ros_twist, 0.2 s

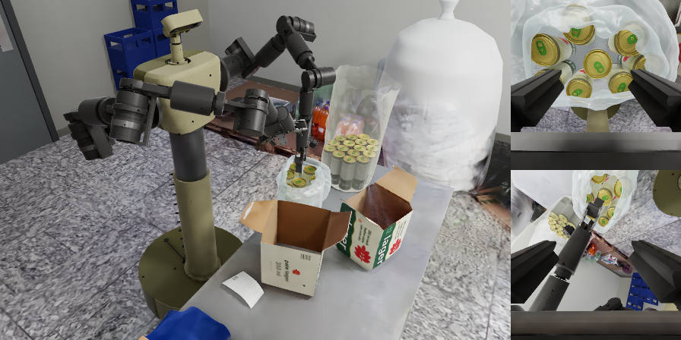R 449 12 412, -12 70 -70, -78 -50 -37, 76. L 444 146 230, 0 0 -100, 30 -95 0, 73. Camera 935 -886 982, -46 68 -56, 83 56 0

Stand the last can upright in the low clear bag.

right_twist: {linear: {x: 0.000, y: 0.000, z: 0.000}, angular: {x: 0.00, y: 0.00, z: 0.00}}
right_gripper: {position: 0.078}
left_twist: {linear: {x: -0.042, y: 0.021, z: 0.234}, angular: {x: -0.01, y: -0.02, z: 0.01}}
left_gripper: {position: 0.077}
